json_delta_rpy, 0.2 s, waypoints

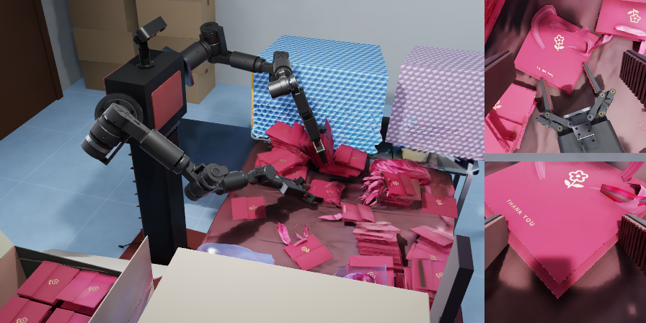R 609 143 10, 58 62 -53, 73 -68 1, 85. L 616 143 207, 34 16 -93, 46 -89 1, 84. Camera 866 -1473 1280, -28 77 -56, 94 34 0

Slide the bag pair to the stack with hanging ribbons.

{"right": {"position": {"x": -1.0, "y": 2.4, "z": -0.7}, "rotation": {"roll": 0.3, "pitch": 0.2, "yaw": -0.3}}, "left": {"grip": 1.00}}
